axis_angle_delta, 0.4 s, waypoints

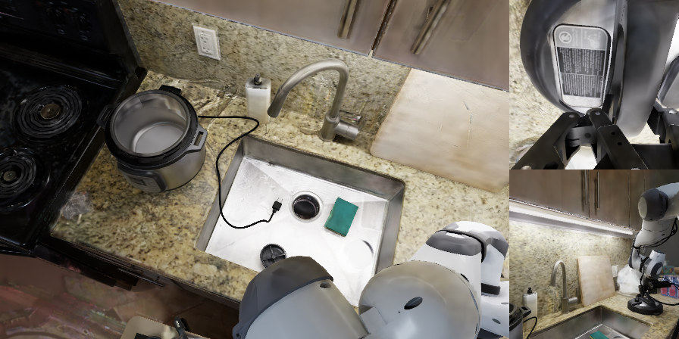R 398 -494 236, 36 -24 -90, 56 83 1, 28. Camera 147 -18 1105, 43 11 -90, 25 -97 0

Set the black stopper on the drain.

position: -0.3 -0.7 -0.2; rotation: -0.48 -0.61 -0.63 1.6; gripper: 5.6
